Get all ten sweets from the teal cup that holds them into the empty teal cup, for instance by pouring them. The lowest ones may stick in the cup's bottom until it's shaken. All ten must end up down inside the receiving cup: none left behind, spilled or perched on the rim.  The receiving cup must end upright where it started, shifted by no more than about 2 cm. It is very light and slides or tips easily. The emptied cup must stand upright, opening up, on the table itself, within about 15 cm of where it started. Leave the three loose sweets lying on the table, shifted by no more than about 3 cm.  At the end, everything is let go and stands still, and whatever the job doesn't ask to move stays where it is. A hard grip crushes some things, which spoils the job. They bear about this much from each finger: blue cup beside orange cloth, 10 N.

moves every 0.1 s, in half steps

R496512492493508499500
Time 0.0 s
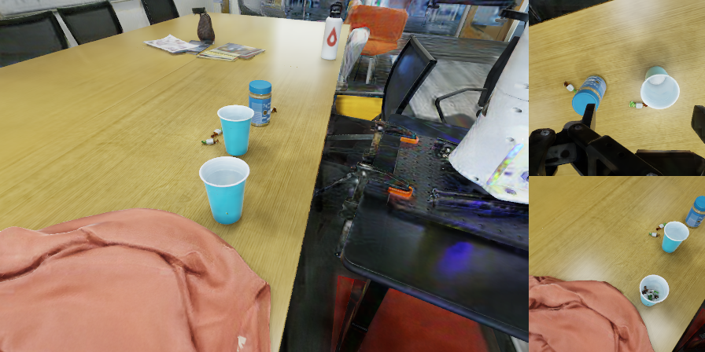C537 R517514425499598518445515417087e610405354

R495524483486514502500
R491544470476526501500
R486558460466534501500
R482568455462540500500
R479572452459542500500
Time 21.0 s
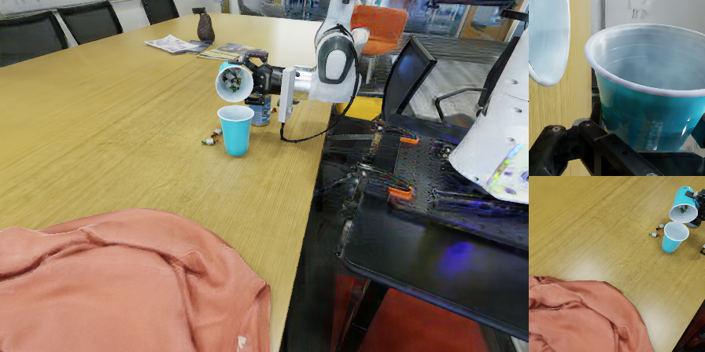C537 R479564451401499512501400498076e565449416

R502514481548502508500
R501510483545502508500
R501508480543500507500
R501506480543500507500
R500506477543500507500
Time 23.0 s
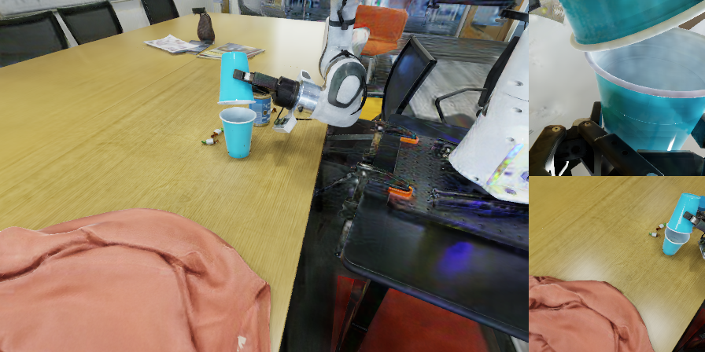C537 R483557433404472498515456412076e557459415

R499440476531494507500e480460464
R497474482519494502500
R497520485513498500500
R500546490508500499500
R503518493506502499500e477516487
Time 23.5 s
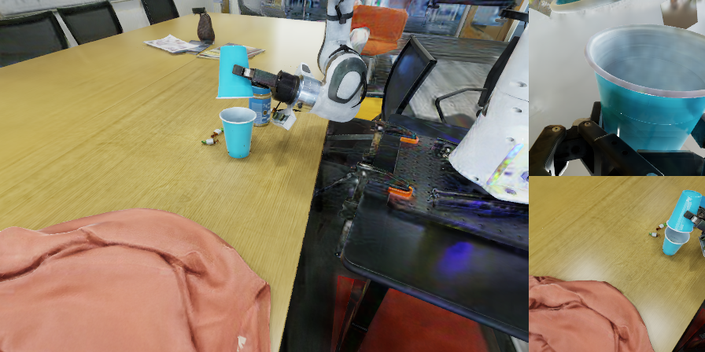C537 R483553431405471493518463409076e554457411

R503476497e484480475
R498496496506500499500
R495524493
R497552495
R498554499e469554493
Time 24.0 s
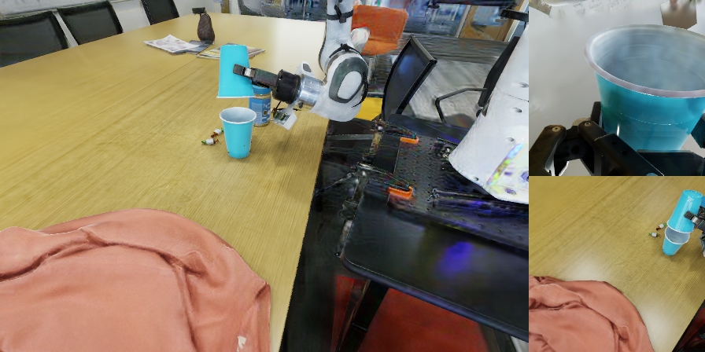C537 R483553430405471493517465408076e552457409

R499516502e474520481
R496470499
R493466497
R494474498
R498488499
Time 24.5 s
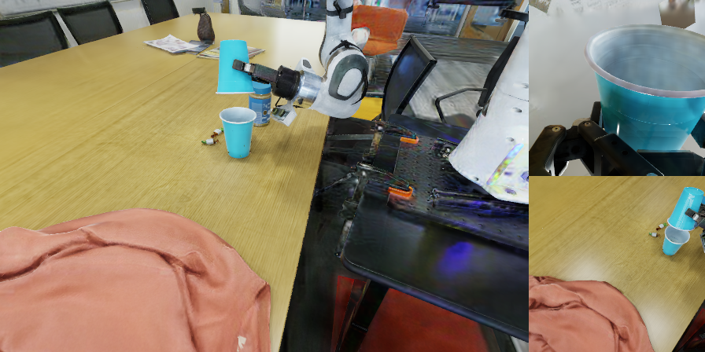C537 R482549430405470492519465408076e550456406

hold
R501510498
R501512498
R498512499
R497510500
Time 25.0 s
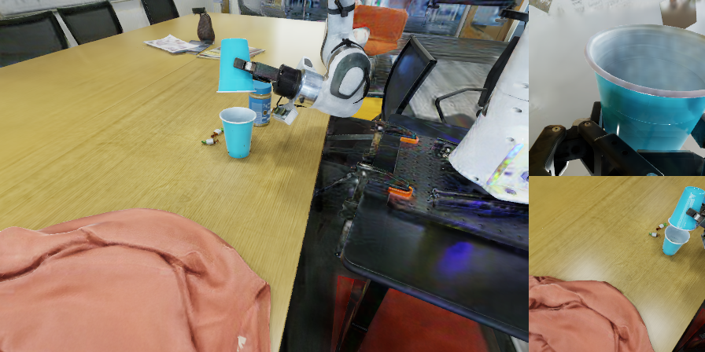C537 R483549430405470493518465408076e550455406

R497510500
R497508500
R497506500
R497504500
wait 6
R495502509486496499500
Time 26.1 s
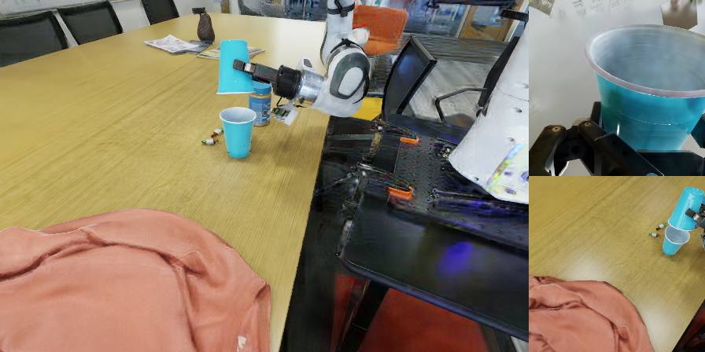C537 R483549430404471493517465408076e550455406

R495502519471492495500
R491502527455490492500
R491498534446488490500
R491494539443488488500
R492488542443488488500
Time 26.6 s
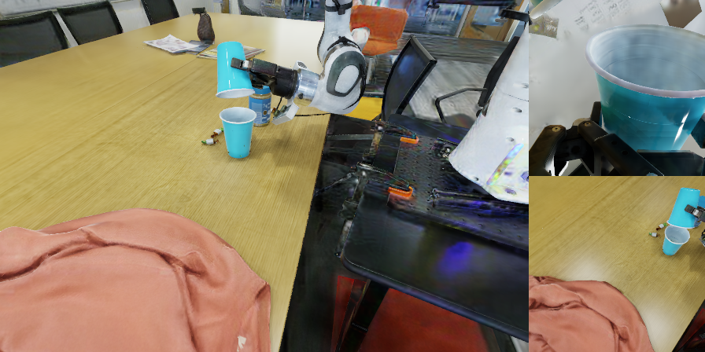C537 R481552434403476493520442421076e550455406

R490484541443488488500
R490482538442488486500
R489482532443488485500
R489482530441486484500
R495480506441484484500
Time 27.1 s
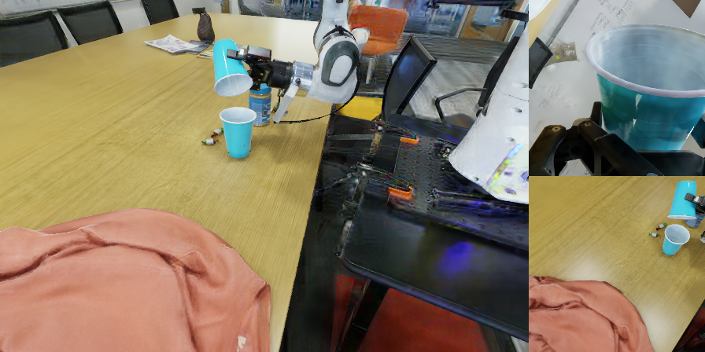C537 R477552441402484494517418446076e553451406

R501480486443484482500
R507482462444484480500
R513484446444484480500
R518484430442484479500
R521486419444486478500
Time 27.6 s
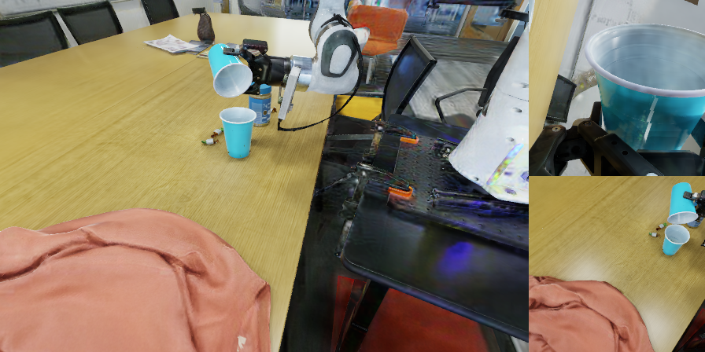C537 R476553436401493490510403476076e555446404

R520488411445486476500
R519490403446484475500
R520492395444484473500
R518492391444484473500
R521494388446484472500
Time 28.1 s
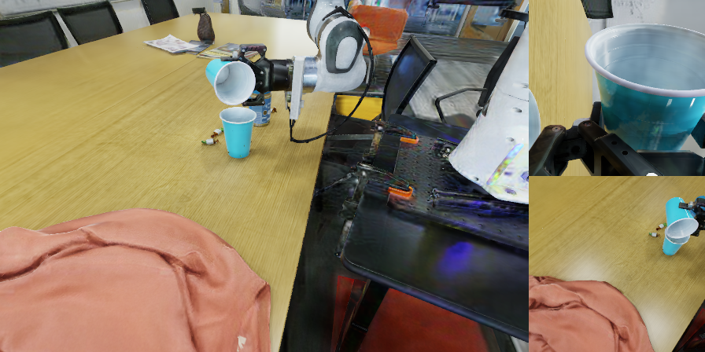C537 R477555421401503483495400508076e557439400

R520496385447484473500
R519490415461488479500
R519492415461488479500
R520496411459488477500
R519492428467488481500
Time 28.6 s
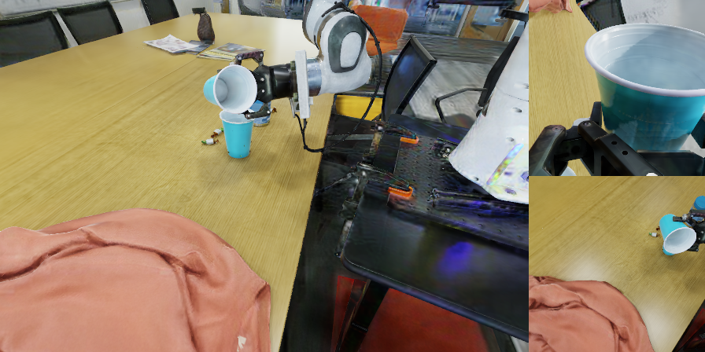C537 R478558406404511476481407530076e557435395

R520496418464488478500e524466483
R517498411460486476500
R518494427468488479500
R519496423465488477500
R520502418460488473500
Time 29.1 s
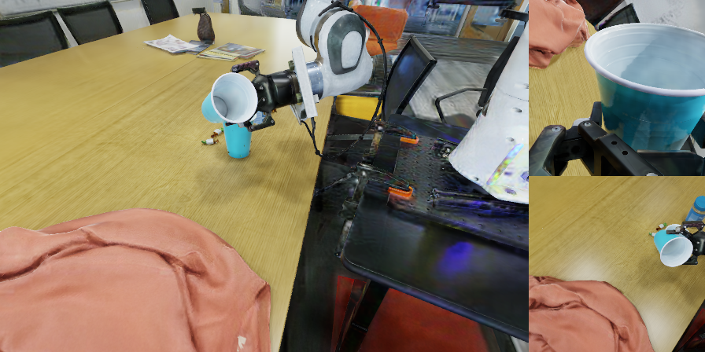C537 R479562393407518468468417546076e557433393

R518498433468490479500
R517504424465488477500
R518510417460486473500
R519520410455484466500
R518528407454484465500
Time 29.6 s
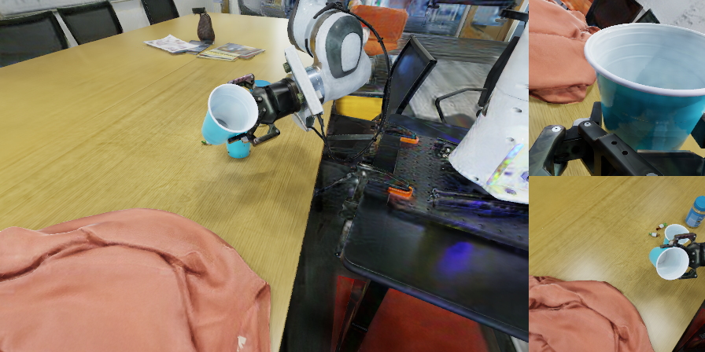C537 R480566380413524458453435559076e555433391

R517538411453484462500
R517548416453484462500
R513558426452484461500
R509566435453484460500
R506576445453484460500
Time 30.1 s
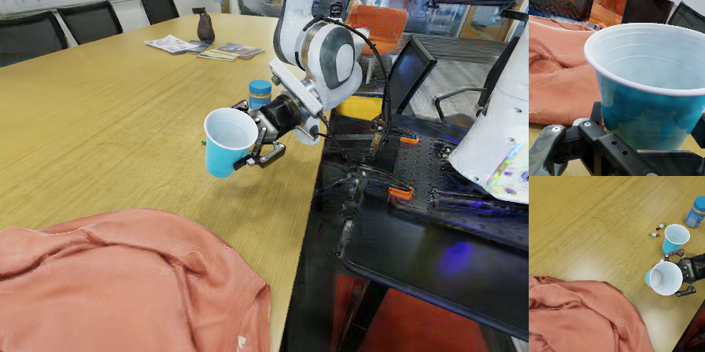C537 R483575366422530445437464569076e550438390

R505582453454484458500
R503584464457484460500
R503578474462484464500
R502570481468486469500
R503550487475490477500
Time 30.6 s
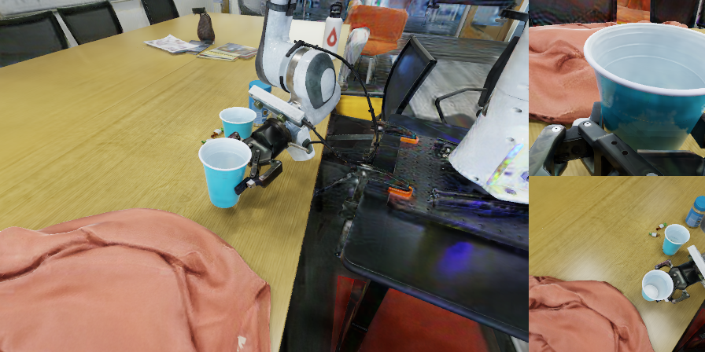C537 R483588361433531433428492569076e544449392

R503540493484492485500
R505532494488494490500
R506526492491494492500
R508522493492494494500
R508520493494494495500
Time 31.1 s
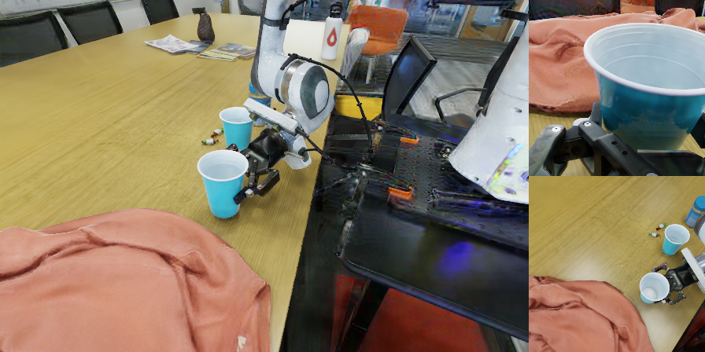C537 R482594361434532432427497569076e541455394

R508518493494494495500
R509516492494496495500
R509514492494496495500
R509512492494496495500
R508508493494496498500
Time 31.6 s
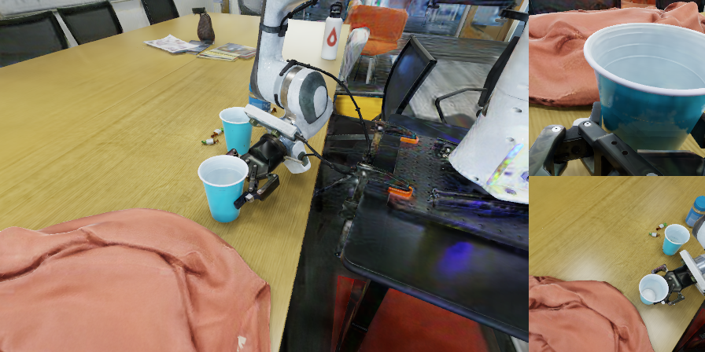C537 R482597361434532432427498569076e540458394

R508504493494496498500e504508511
R508502493494496498500
R509500492494496498500
R509500492494496498500
R511500493494496498500
R509500495495496496500
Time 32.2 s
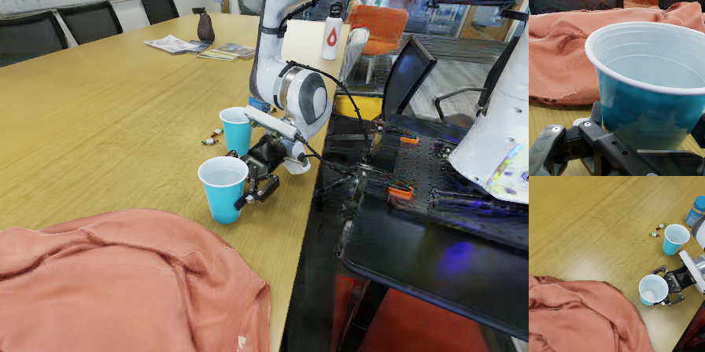C537 R483598360436531430426498567076e540459395

R506500499495498496500
hold
hold
hold
hold
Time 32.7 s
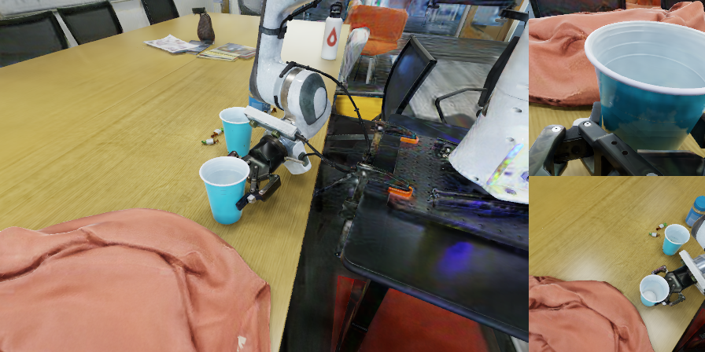C537 R483598360436531429426500567076e541459396

hold
hold
R500498500500500500511
R500498500500500500511
R500498500500500500509
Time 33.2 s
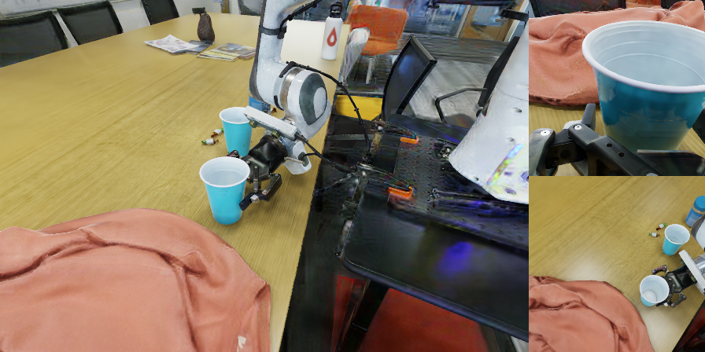C537 R484598360436531429426501567087e541459396

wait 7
R513496516500504500500
R528494533500508500500
R547482553500514500500
R563468566499518502500
R558460559500516503500
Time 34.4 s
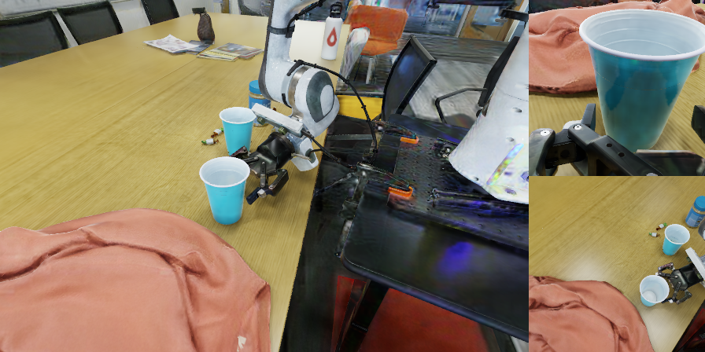C537 R488598367433532433430502571087e543457398

R557426556501516506500
R557398551502516507500
R550364540503514505500
R543338532503512505500
R530366517502508504500
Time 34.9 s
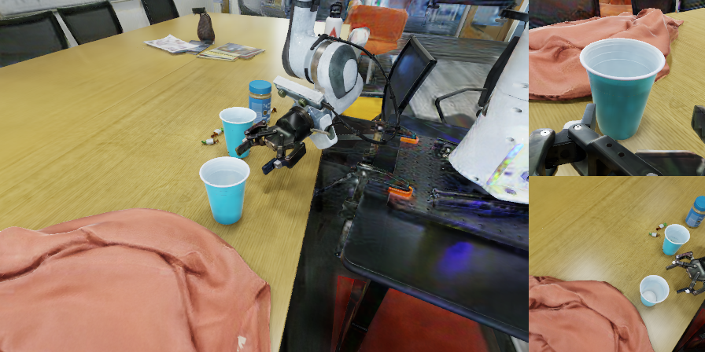C537 R496584377427532439436501577087e551446400

R520402504
R517444495
R515474491
R513488493
R510492498
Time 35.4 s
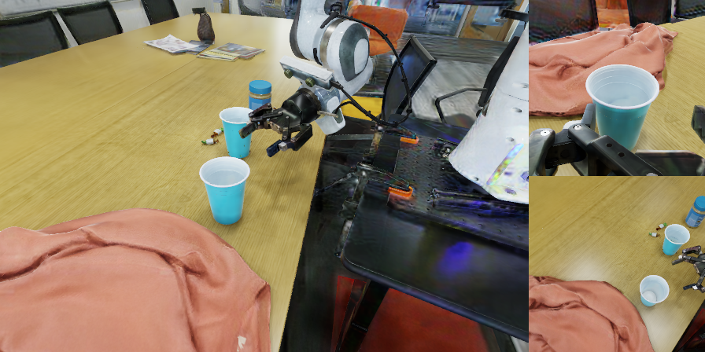C537 R497575377426531440437501578087e557437397

R506490499
R503490503
R500490503
R499492502
R498494499
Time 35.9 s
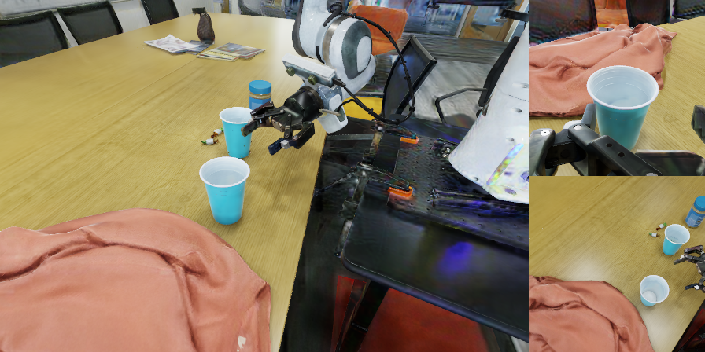C537 R498574377426531441438501578087e557436397

hold
hold
R500504497
R500504497
R498504499
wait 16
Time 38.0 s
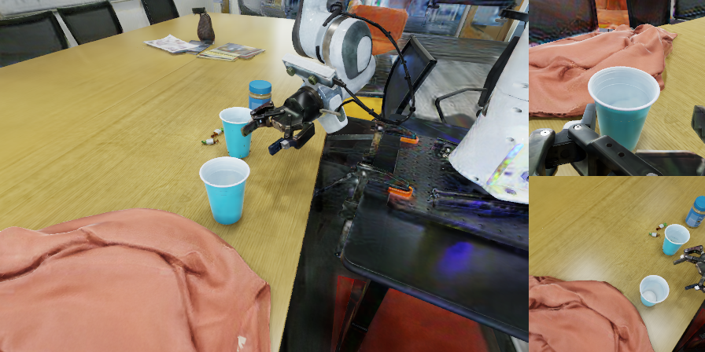C537 R498574377426531440438501578087e557436396

hold
hold
hold
hold
hold
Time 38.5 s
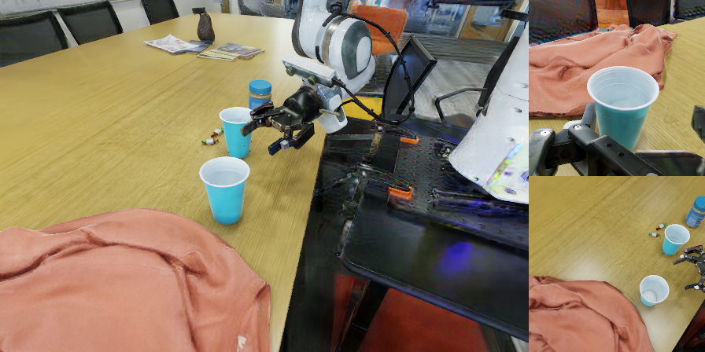C537 R498574377426531440437500578087e557436397

done
